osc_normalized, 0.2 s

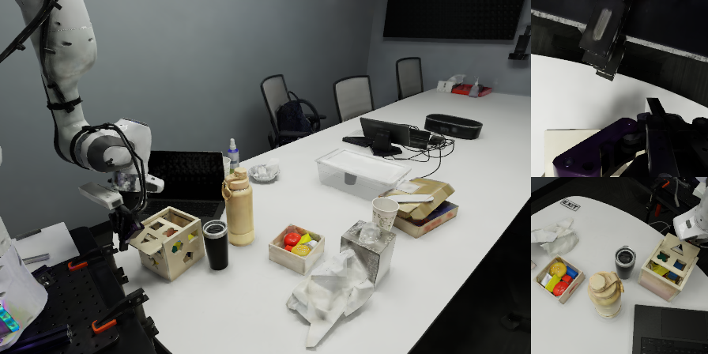R 251 148 126, -32 -7 -95, -25 97 1, 0. Camera 116 -632 675, 57 69 -45, 76 -65 -2

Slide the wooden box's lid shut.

[0.073, -0.014, 0.012, 0.000, 0.000, 0.000, 1.00]
